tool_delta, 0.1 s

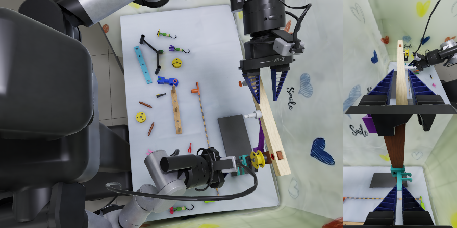R 197 756 32, 80 59 14, 16 1 -99, 14. L 236 508 184, 15 44 -88, -99 0 -17, 40. Camera 970, 0 96 27, 100 0 0

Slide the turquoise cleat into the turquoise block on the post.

R500495500500500500486 L500500500500500500501
